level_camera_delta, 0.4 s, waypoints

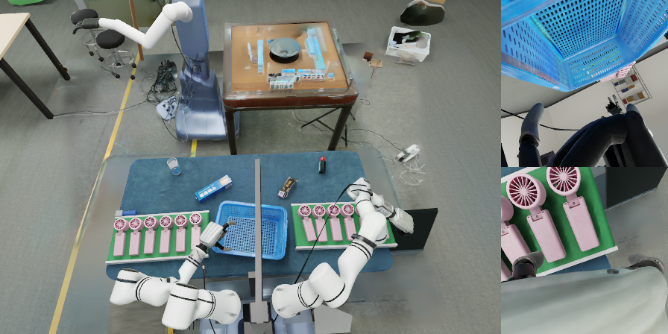R 618 1204 451, 5 99 15, 95 0 -32, 100, tips -1 70 142, -11 158 153, -14 79 84, -31 80 76, -48 86 70. L -111 1223 413, 89 45 0, 21 -41 89, 101, tips 20 63 143, 30 158 144, 27 79 92, 41 82 80, 57 89 63. Camera 1394, -2 84 54, 100 2 0

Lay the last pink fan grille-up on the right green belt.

done
